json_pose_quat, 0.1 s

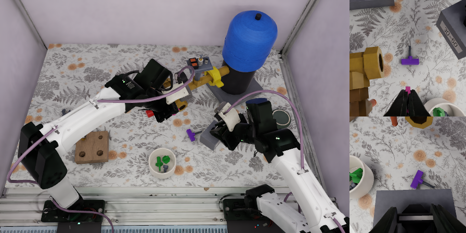R 220 -167 198, 46 56 -69, 76 -65 -3, 29. L 274 -33 228, 20 -57 -80, -93 -37 3, 3. Camera -161 4 956, 49 -4 -87, -1 -100 4
{"right": {"position": [0.220, -0.167, 0.198], "rotation": [0.176, -0.837, -0.380, -0.352], "gripper": 0.029}, "left": {"position": [0.274, -0.033, 0.228], "rotation": [0.192, 0.786, -0.529, 0.256], "gripper": 0.003}}

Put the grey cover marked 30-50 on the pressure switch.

{"right": {"position": [0.243, -0.168, 0.250], "rotation": [0.152, -0.850, -0.351, -0.362], "gripper": 0.000}, "left": {"position": [0.241, -0.018, 0.196], "rotation": [0.136, 0.822, -0.515, 0.202], "gripper": 0.000}}
